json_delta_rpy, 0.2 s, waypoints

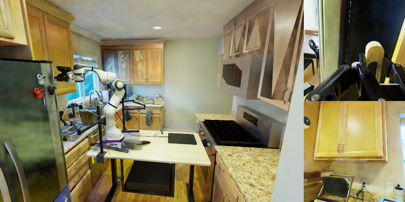R 298 440 700, 1 100 -9, 100 0 8, 25. Camera -694 1546 772, 12 -97 -20, -99 -12 0

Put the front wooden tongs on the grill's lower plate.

{"arm": {"position": {"x": -0.2, "y": -1.3, "z": -0.1}, "rotation": {"roll": 0.0, "pitch": 0.0, "yaw": 0.1}, "grip": 0.00}}
